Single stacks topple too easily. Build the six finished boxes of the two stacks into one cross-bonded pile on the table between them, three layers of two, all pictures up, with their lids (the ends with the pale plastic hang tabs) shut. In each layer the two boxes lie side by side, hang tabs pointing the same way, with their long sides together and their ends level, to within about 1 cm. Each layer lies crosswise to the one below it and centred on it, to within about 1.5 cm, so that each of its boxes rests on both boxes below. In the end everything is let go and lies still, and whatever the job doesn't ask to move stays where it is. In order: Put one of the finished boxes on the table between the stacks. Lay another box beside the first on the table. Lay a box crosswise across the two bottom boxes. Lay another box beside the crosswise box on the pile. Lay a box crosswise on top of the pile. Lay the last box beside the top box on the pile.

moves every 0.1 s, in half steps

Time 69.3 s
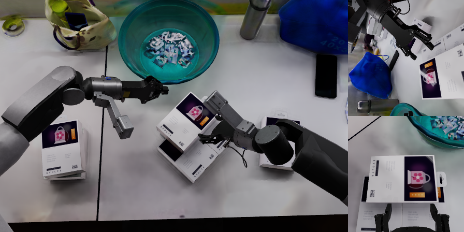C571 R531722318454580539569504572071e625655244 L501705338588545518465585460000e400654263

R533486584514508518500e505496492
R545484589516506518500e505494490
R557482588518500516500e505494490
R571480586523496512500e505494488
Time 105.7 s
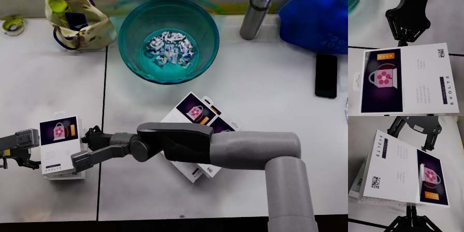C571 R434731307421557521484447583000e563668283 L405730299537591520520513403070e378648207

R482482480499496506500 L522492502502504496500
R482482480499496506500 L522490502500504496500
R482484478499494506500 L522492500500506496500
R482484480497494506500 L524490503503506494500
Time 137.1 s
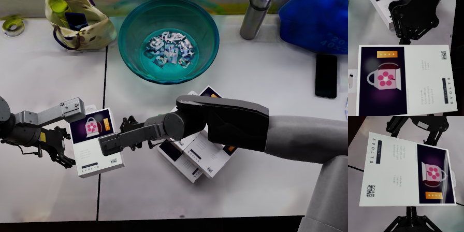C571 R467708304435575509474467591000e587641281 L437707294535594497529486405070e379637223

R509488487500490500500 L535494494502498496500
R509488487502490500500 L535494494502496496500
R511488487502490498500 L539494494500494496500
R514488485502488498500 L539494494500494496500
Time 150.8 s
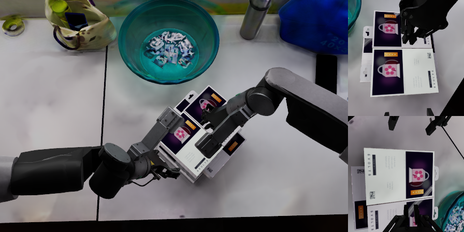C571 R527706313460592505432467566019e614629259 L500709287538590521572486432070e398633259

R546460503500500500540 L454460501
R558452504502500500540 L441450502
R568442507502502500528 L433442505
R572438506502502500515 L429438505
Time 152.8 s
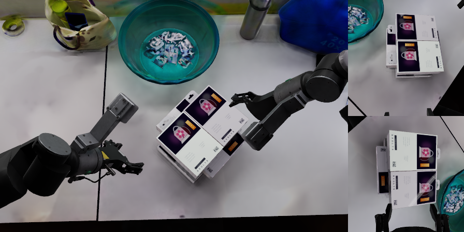C571 R548688313460592505433467566070e621626246 L478691287539590522572486432070e383630234

done
